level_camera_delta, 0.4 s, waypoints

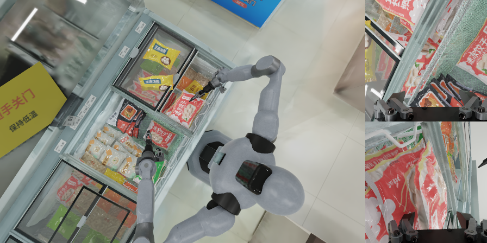R 82 1283 278, -78 30 -54, -24 -95 -18, 71. L -196 1178 20, -10 81 58, 2 58 -81, 89. Camera 1627, 2 99 10, 100 -2 0

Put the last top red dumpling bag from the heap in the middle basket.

R500500500500500500499 L503392517528471483501
